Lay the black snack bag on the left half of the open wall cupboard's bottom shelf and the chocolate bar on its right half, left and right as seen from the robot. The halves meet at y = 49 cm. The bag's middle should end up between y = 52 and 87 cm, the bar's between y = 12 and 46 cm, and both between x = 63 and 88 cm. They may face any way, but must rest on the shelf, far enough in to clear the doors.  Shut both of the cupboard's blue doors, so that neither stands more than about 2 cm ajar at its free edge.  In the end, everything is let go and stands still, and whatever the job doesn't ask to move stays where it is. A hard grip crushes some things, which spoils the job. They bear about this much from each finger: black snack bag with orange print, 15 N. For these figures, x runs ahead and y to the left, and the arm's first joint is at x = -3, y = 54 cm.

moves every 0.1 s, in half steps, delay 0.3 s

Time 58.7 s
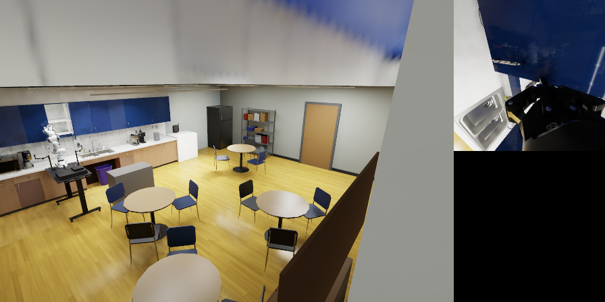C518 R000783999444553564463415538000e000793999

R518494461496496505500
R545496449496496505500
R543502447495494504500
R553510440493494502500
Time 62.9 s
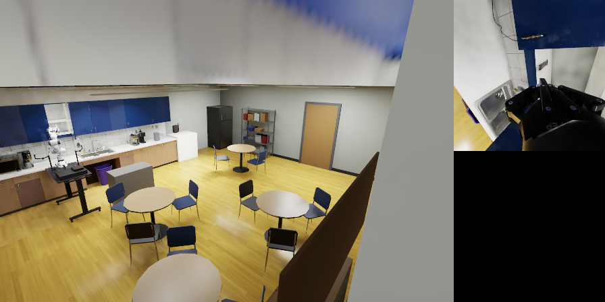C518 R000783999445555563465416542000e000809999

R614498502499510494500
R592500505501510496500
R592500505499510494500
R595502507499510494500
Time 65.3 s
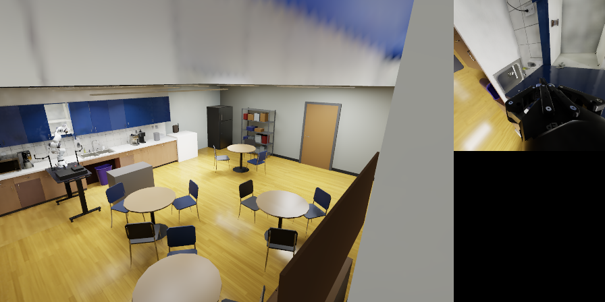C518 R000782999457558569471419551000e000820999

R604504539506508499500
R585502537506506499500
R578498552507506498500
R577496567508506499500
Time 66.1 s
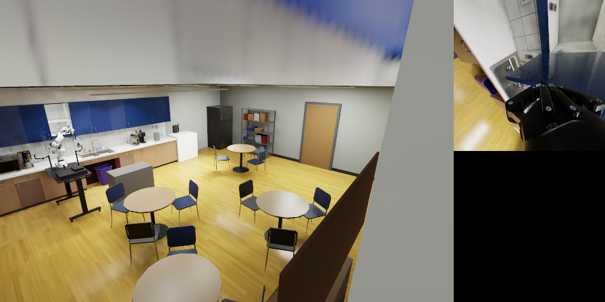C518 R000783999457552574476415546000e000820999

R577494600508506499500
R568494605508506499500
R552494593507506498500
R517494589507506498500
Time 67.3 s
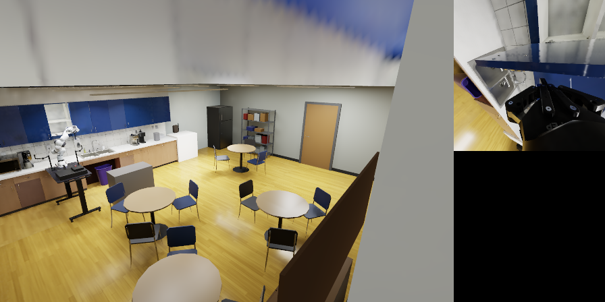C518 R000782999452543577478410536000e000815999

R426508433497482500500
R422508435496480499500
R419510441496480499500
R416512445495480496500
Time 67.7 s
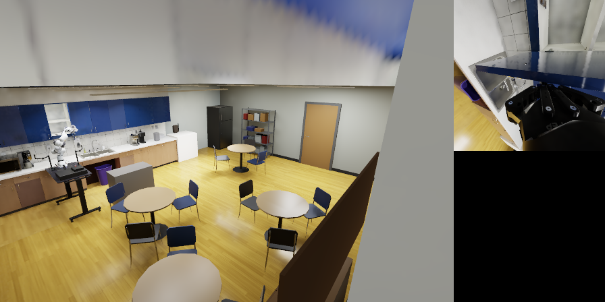C518 R000781999447543573474410534000e000817999

R412512447495478496500
R432510460497484498500
R428508465496482499500
R424508467496480499500
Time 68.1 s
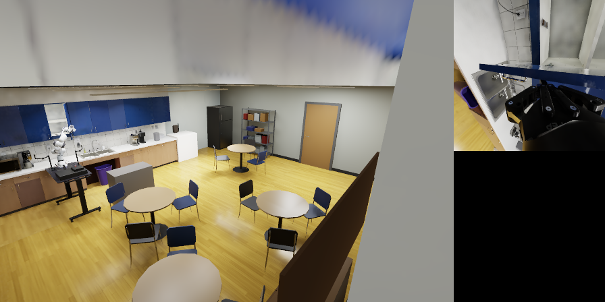C518 R000782999440545566469411533000e000819999

R413506466496478499500
R427506474497482500500
R421506475497482498500
R417506477497480498500
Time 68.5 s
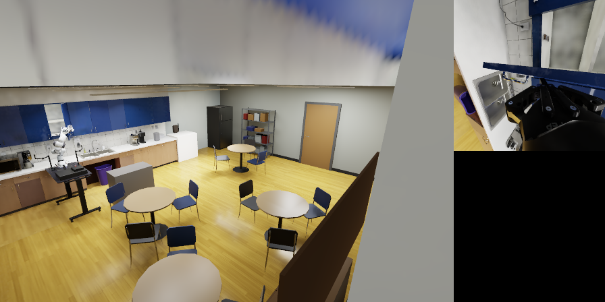C518 R000782999435547560465412531000e000820999

R410506476497478498500
R425506483496482499500
R423506486496484499500
R419506491495486496500
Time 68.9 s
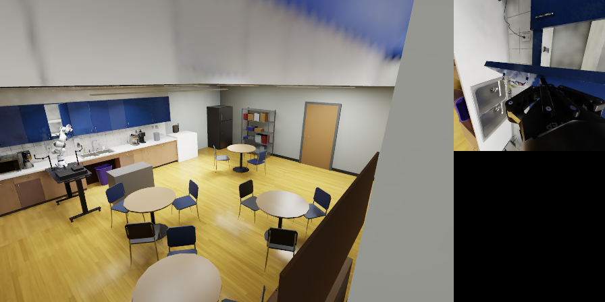C518 R000782999429549552460413528000e000820999

R408506492495486496500
R423504499495490496500
R418504505495492496500
R413504511495496496500
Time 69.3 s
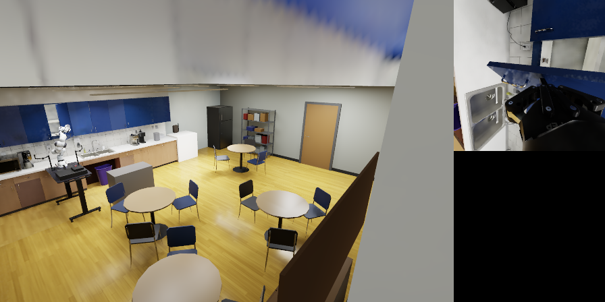C518 R000782999425550544456413524000e000819999

R403502514496496499500
R418502518
R415502523e473464522
R412500526e469462521
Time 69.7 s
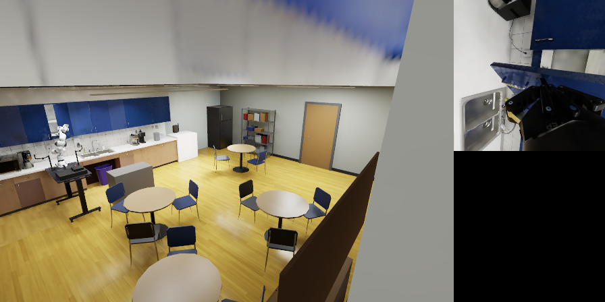C518 R000782999424552539453415522000e000816999

R405500528497506500500
R421500527497508500500
R417500532497510500500
R415500535496512502500
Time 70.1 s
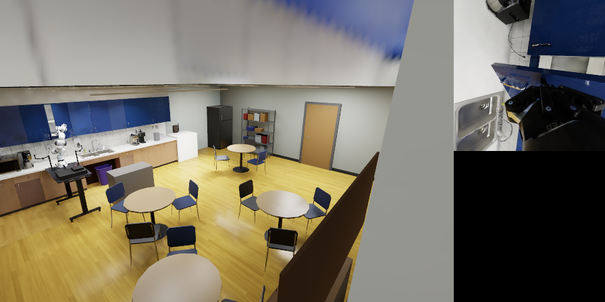C518 R000783999423552537452415521000e000813999

R405500538498512503500
R420500535498510503500
R418500541498512503500
R415498545498514503500
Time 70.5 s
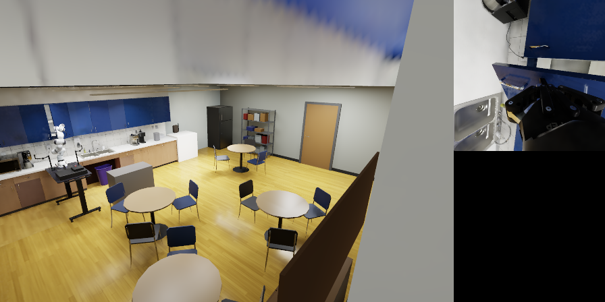C518 R000783999424553538452415522000e000808999

R408496548498514503500
R422494543499512502500
R419494549499514502500
R417490555498514503500
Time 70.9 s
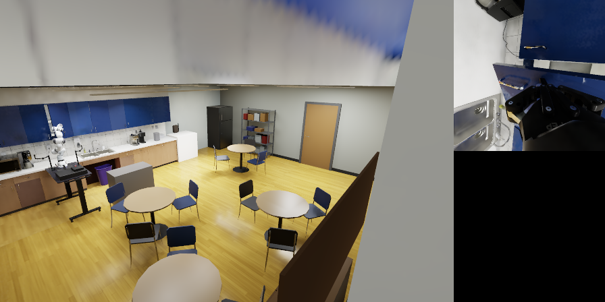C518 R000783999426553541453415524000e000803999

R411488560498516503500
R430488552498514503500
R426488557499516502500
R425486561500520503500
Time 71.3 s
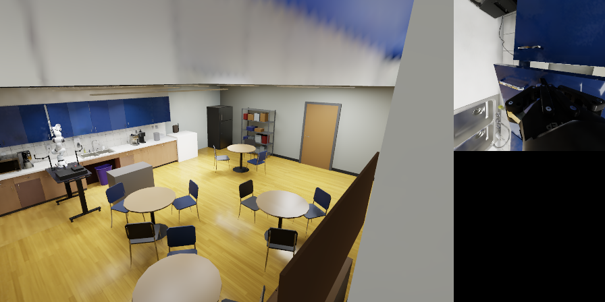C518 R000784999427553544454415526000e000799999

R435486558500520503500
R440488562502516501500
R447490565500514500500
R461490561500512500500
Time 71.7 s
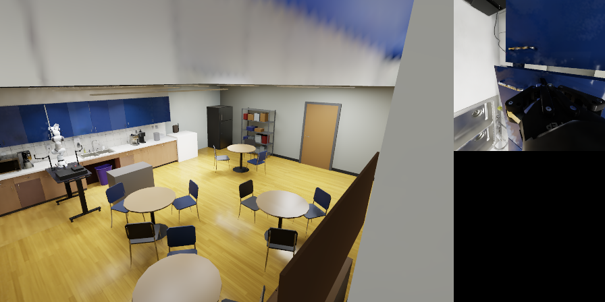C518 R000784999429553546456415529000e000795999

R470488552503510500500
R481488541503508500500
R490488530502508501500
R509480512502508501540
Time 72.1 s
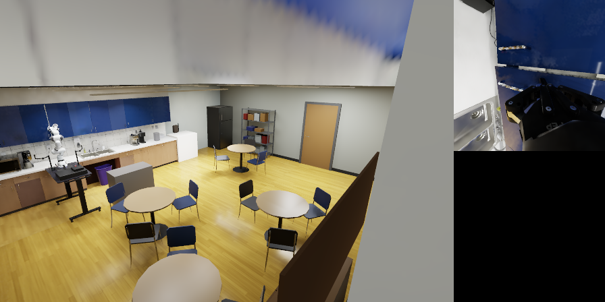C518 R000784999430554548456416531000e000792999

R523476500502508501540
R532474492502508501540
R535478487502508501540
R535484484501506498540
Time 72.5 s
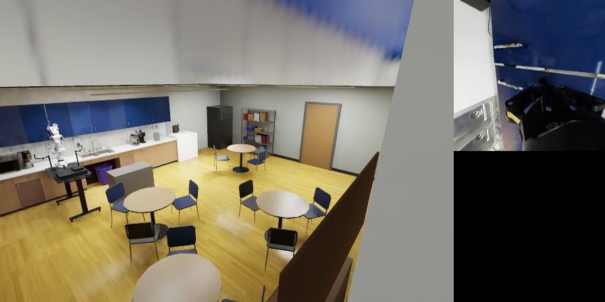C518 R000783999430553548457415531010e000792999

R531490486500506497540
R529498489500508497540
R526500492500508497540
R526502492500508497532
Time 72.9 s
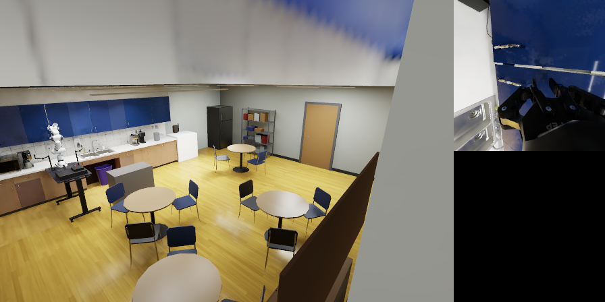C518 R000779999429552549458414530045e000792999

R526502492498508496524
R522504494498508496515
R520506497500508497506
R514508501500508497500
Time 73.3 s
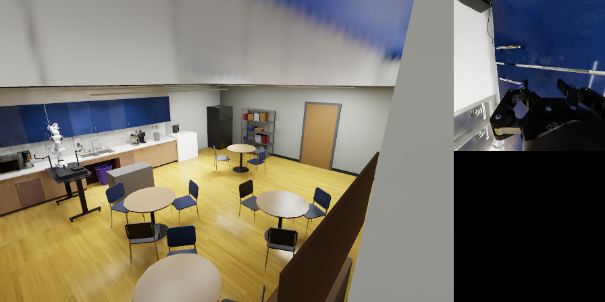C518 R000777999429552549458414530080e000793999

R512510504500508497500
R512510504500508497500
R512508507500508497500
R510506503500506497500
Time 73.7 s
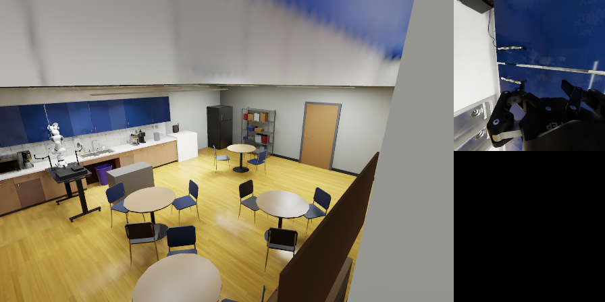C518 R000777999429552548458414530087e000793999

R506504502
R504502501
hold
hold
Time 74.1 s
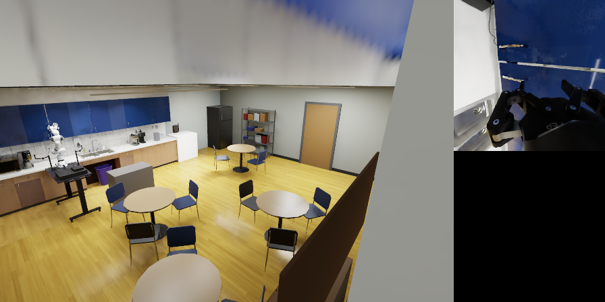C518 R000778999432553550457415531087e000794999

hold
hold
hold
hold
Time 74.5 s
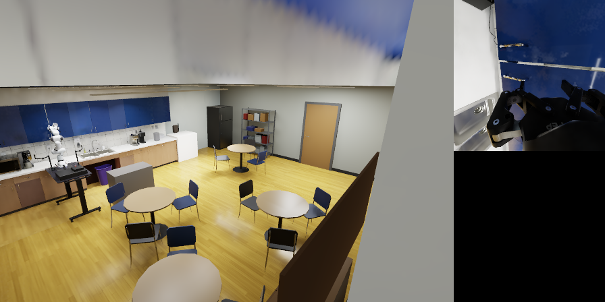C518 R000778999432553551457415531087e000794999

hold
hold
hold
hold
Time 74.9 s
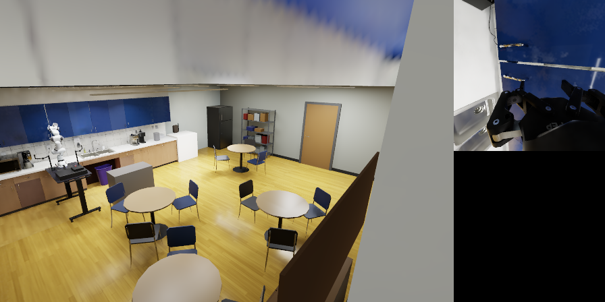C518 R000778999432553551457415531087e000794999

hold
hold
hold
hold
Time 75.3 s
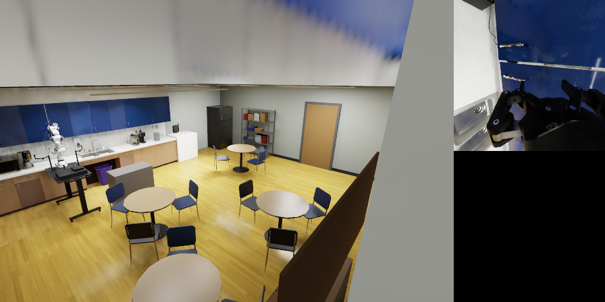C518 R000778999432553551457415531087e000794999

done
